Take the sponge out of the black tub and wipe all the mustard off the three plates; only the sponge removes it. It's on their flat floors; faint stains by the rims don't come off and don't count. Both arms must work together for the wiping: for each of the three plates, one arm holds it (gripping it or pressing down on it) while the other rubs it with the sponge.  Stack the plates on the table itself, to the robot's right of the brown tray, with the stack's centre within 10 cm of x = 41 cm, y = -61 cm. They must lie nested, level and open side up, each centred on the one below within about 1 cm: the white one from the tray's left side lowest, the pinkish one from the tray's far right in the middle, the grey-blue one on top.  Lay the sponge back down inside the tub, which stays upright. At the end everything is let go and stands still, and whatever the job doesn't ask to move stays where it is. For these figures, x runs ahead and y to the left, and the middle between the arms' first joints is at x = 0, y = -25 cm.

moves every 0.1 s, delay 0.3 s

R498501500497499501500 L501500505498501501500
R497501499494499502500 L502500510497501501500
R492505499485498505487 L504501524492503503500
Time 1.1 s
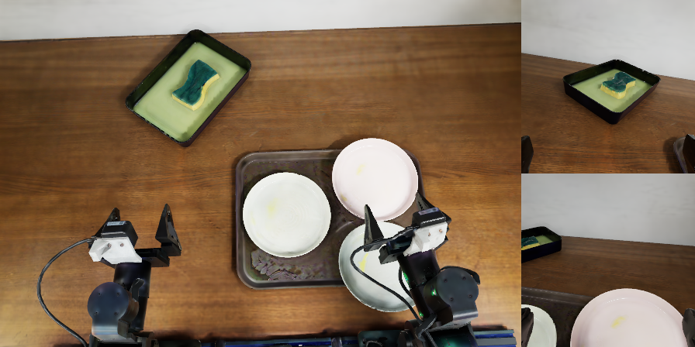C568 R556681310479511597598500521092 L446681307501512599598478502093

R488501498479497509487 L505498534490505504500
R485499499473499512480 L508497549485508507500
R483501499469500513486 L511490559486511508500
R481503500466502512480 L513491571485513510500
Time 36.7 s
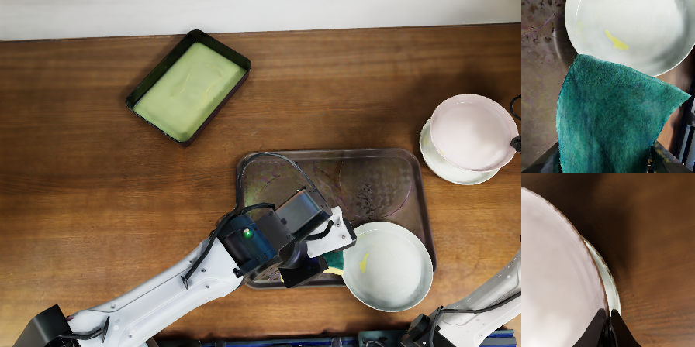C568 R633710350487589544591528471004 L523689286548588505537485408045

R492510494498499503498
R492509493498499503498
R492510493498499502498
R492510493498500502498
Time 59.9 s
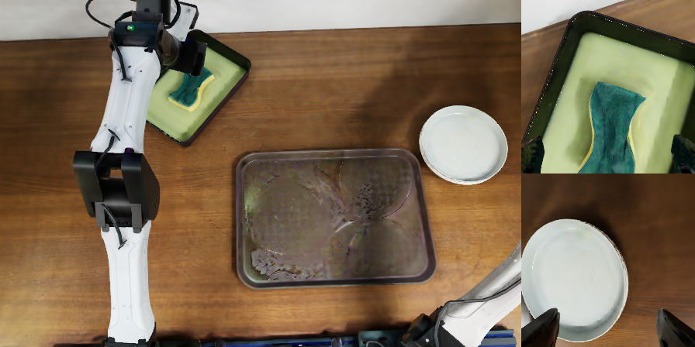C568 R636687351475589538595530490060 L457694395512587548597500474079

hold
hold
hold
hold
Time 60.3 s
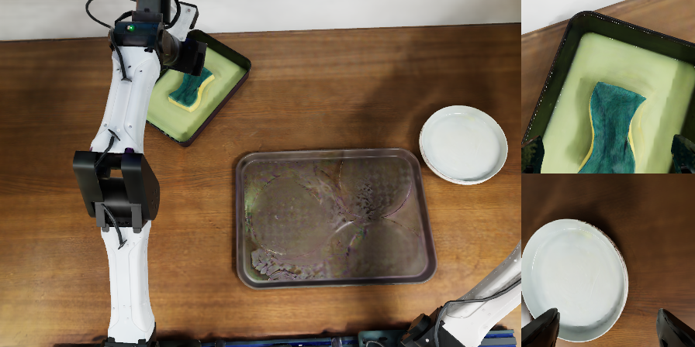C568 R636687351475589538595530490060 L457694395512587548597501474079

hold
hold
hold
hold
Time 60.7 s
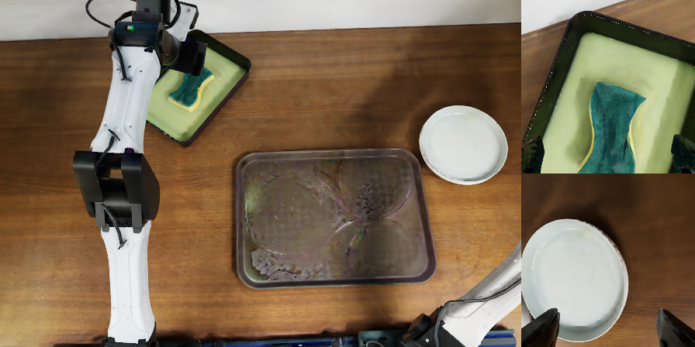C568 R636687351475589538595530490060 L457694395512587548597501474079

done
